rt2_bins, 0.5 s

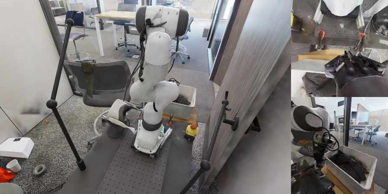R 233 59 187, -29 -4 -96, -13 99 0, 11. Camera -595 -167 926, 75 27 -61, 35 -94 1

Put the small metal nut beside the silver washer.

0 143 118 85 132 101 120 255
